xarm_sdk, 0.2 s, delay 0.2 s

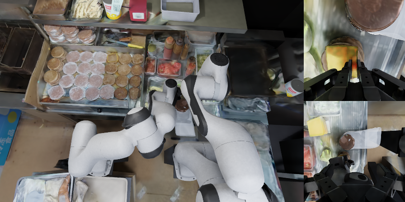R 326 -272 458, 0 1 -100, -100 0 0, 85. L 390 -148 87, -2 -2 -100, -97 -22 3, 9. Camera -40 -33 1313, 33 0 -94, 5 -100 2
right.set_servo_cartesian([326.2, -272.4, 458.4, -180.0, 0.6, -90.1])
right.set_gripper_position(850)
left.set_servo_cartesian([389.6, -147.8, 86.9, 178.4, -0.7, -77.1])
left.set_gripper_position(93)

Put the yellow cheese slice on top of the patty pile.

left.set_servo_cartesian([385.5, -140.4, 75.4, 179.9, 0.2, -77.3])
left.set_gripper_position(0)
